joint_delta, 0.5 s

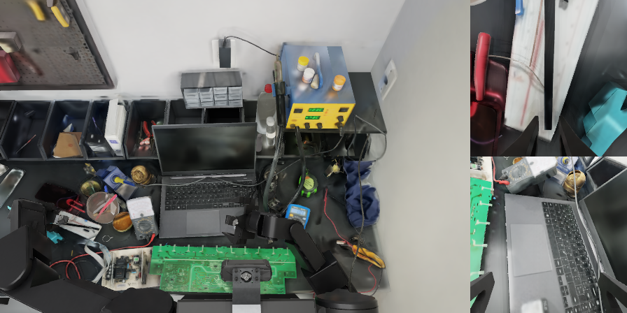R joints -15 13 30 -116 -21 45 58, 328 39 154, 36 76 -54, 91 -17 37, 96. L joints 43 -63 -55 40 -62 -45 60, 364 651 26, 11 -16 -98, -98 15 -14, 18. Camera -22 20 1180, 49 -1 -87, -2 -100 0

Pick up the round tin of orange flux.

R500500500500500500500501 L457428568647632360414502
